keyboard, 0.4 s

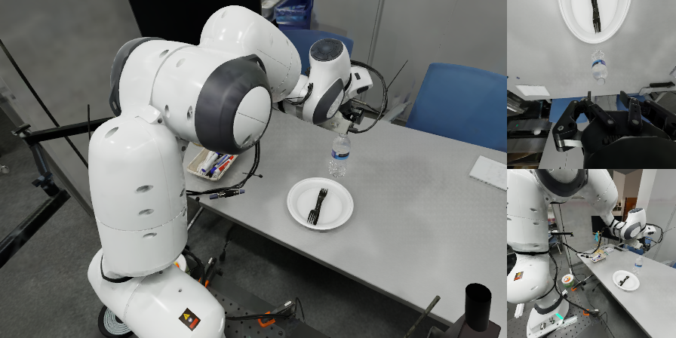R 232 588 769, 29 87 41, -80 -1 59, 70. Camera 866, -6 71 70, 100 8 0

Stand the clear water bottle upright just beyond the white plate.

> a1 r1 x1
